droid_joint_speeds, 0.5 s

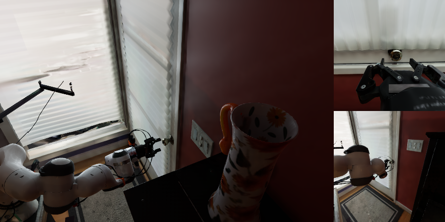R joints -44 80 63 -104 156 128 -140, 775 190 149, 98 20 -1, 2 -2 100, 88. Camera 551 -798 1178, 20 77 -60, 97 -25 1

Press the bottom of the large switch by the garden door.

[-0.46, -0.18, 0.19, -0.20, -0.18, 0.31, 0.16, 0.24]
